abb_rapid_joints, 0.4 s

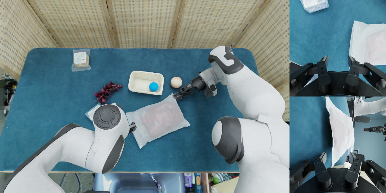R joints -10 61 -2 -73 47 78 78, 575 -178 51, -46 81 -36, -16 32 93, 60. L joints 18 -11 -47 -157 -15 149 -89, 355 76 124, 1 0 -100, 48 -88 0, 50. Camera 247 -19 860, 37 1 -93, 5 -100 1
T_ROB_R: MoveAbsJ [-10.2,61.4,-2.3,-72.8,47.2,78.2,78.4], vmax, fine, tool0;
T_ROB_R: g_MoveTo 59.6;
T_ROB_L: MoveAbsJ [17.7,-11.0,-46.6,-156.8,-14.8,148.6,-89.4], vmax, fine, tool0;
T_ROB_L: g_MoveTo 50.0;

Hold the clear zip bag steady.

T_ROB_R: MoveAbsJ [-10.1,59.1,-1.8,-76.8,47.3,80.8,76.9], vmax, fine, tool0;
T_ROB_R: g_MoveTo 59.5;
T_ROB_L: g_MoveTo 49.9;
